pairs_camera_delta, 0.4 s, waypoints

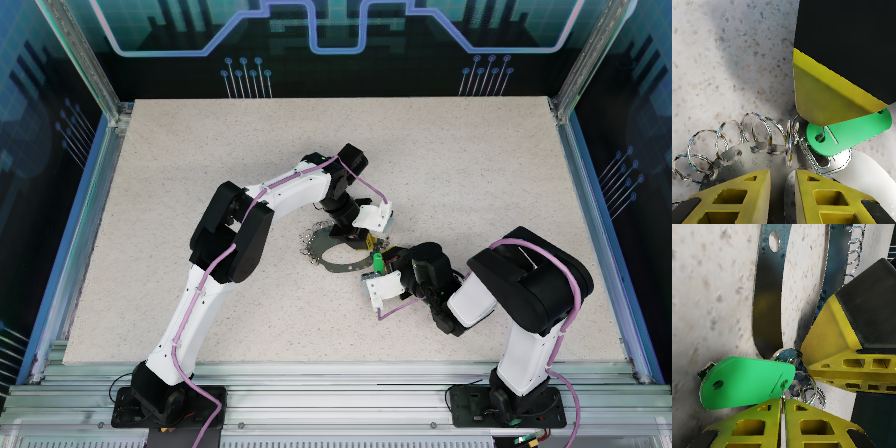R 108 69 1041, -46 -35 82, -26 -83 -50, 3. L 74 40 1060, 54 62 58, -40 79 -47, 15. Camera 953, -1 -50 -86

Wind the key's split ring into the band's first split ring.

R: position x=-2 y=-2 z=-2 rotation rx=-0.2 ry=-0.1 rz=-0.1 grip=-3 | L: position x=+3 y=+0 z=-10 rotation rx=+2.6 ry=-5.6 rz=+2.2 grip=-1
